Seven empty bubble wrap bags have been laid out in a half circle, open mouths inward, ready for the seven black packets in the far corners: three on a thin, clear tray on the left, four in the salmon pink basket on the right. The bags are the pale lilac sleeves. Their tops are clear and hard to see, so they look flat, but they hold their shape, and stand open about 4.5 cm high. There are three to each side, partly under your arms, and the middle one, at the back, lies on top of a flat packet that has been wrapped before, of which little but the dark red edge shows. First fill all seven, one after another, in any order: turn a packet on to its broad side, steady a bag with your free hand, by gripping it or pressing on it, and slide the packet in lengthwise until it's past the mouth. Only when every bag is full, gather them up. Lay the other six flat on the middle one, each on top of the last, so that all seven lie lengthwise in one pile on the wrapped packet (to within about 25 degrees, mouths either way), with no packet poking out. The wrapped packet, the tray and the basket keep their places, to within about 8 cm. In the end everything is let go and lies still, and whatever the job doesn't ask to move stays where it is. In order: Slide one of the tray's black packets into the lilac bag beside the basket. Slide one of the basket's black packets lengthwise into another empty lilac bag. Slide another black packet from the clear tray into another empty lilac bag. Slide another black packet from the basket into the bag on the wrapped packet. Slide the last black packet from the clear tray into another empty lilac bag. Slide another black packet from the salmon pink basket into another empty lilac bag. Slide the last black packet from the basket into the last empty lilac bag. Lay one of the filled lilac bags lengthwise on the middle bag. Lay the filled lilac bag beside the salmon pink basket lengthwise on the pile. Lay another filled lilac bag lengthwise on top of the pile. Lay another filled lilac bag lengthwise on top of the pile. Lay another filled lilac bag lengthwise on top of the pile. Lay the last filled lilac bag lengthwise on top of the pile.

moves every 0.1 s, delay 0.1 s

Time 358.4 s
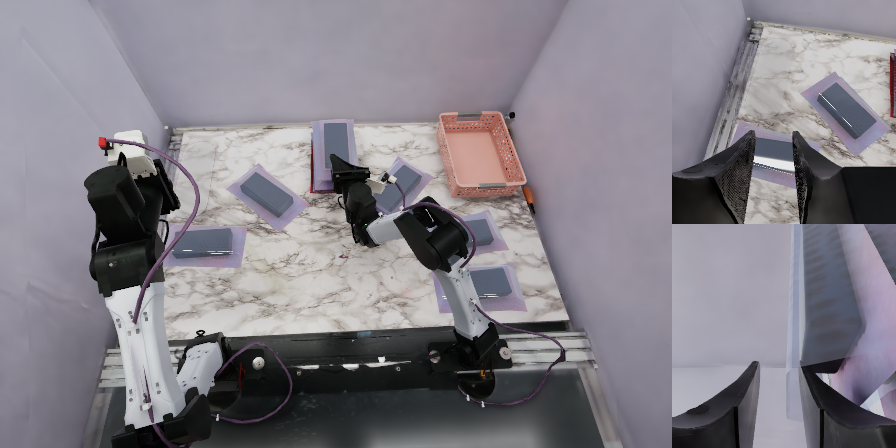C561 R502709419489495599499600505031 L416649356479530593598500522029

R499512499494499497500
R499511495494499497512
R499509492494499496512
R500510490494499496509
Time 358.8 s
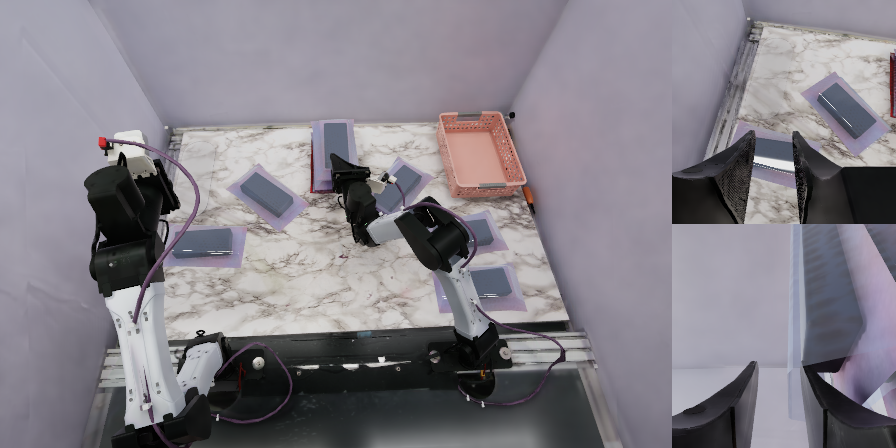C561 R502708419489496599498600504038 L416649356479530593598500522029

R500513487494499496500
R500512485495499497500
R499504485497500498500
R500496488
